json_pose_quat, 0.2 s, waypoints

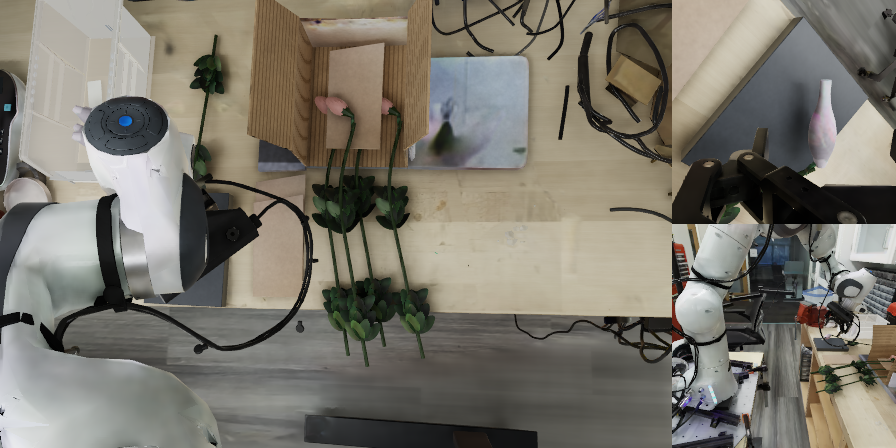R 521 343 110, -26 28 -92, -61 69 38, 88. Camera 469 -8 865, 12 15 -98, 2 -99 -15
{"arm": {"position": [0.521, 0.343, 0.110], "rotation": [0.073, 0.350, -0.916, -0.182], "gripper": 0.088}}

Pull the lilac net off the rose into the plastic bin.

{"arm": {"position": [0.524, 0.351, 0.111], "rotation": [0.071, 0.351, -0.916, -0.183]}}
